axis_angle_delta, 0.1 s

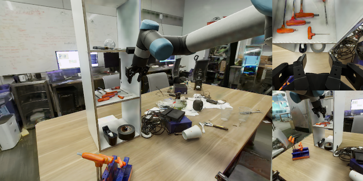R 680 -2 452, 46 -3 -89, -7 -100 0, 50. Camera 90 410 613, 78 -56 -30, -59 -81 -1

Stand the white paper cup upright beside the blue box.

position: 0.5 -7.5 -5.2; rotation: 0.24 0.96 -0.15 7.4; gripper: 5.0
